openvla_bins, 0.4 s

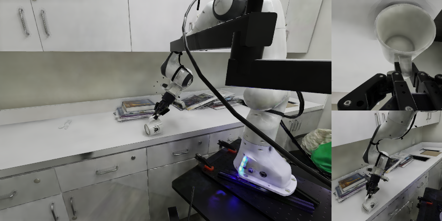R -65 38 932, -59 81 -8, 51 30 -81, 18. Camera 466, 0 -94 -34

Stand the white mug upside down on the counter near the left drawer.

128 128 128 128 128 128 0
